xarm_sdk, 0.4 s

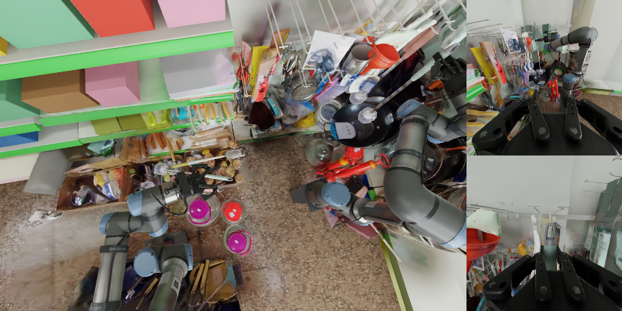R 387 -899 977, 99 -14 -9, -14 -99 5, 27. L 239 28 868, 3 -96 -28, -100 -3 0, 53. Camera 144 12 1637, 20 -7 -98, -32 -95 0
right.set_servo_cartesian([387.3, -898.6, 976.7, 150.6, -84.4, 21.3])
right.set_gripper_position(260)
left.set_servo_cartesian([238.7, 27.5, 868.4, 179.1, -74.0, -87.3])
left.set_gripper_position(512)

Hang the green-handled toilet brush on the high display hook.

right.set_servo_cartesian([407.8, -936.3, 974.5, 145.9, -84.1, 25.4])
right.set_gripper_position(2)
left.set_servo_cartesian([238.6, 27.4, 868.3, 179.0, -74.0, -87.2])
left.set_gripper_position(506)
